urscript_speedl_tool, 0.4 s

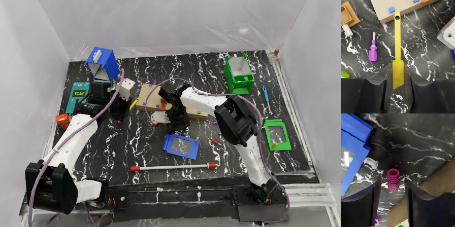R 22 947 505, -17 98 -7, -36 0 93, 39. L -200 804 491, 37 72 59, 84 1 -54, 16. Camera 967, -2 86 51, 100 3 0

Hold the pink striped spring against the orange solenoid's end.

speedl(in_tool([-0.001, 0.000, 0.001, -0.01, 0.00, 0.00]), a=5) # right
rq_move(240) # right
speedl(in_tool([0.000, 0.000, 0.000, 0.00, 0.00, 0.00]), a=5) # left
rq_move(255) # left
